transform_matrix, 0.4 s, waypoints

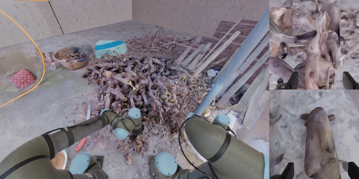R 203 -710 173, -2 -24 -97, -94 -32 10, 87. L 187 -97 222, -10 -9 -99, 73 -69 -1, 74. Camera -114 -67 1073, 70 0 -71, 0 -100 0
right matrix: 0.333 -0.943 -0.020 0.203 -0.917 -0.319 -0.241 -0.710 0.221 0.098 -0.970 0.173; gripper: 0.087
left matrix: 0.679 0.727 -0.099 0.187 0.722 -0.687 -0.086 -0.097 -0.130 -0.013 -0.991 0.222; gripper: 0.074

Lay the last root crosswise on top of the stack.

right matrix: 0.334 -0.942 -0.020 0.203 -0.916 -0.320 -0.241 -0.711 0.221 0.099 -0.970 0.173
left matrix: 0.680 0.727 -0.097 0.169 0.722 -0.687 -0.086 -0.085 -0.129 -0.012 -0.992 0.338; gripper: 0.073
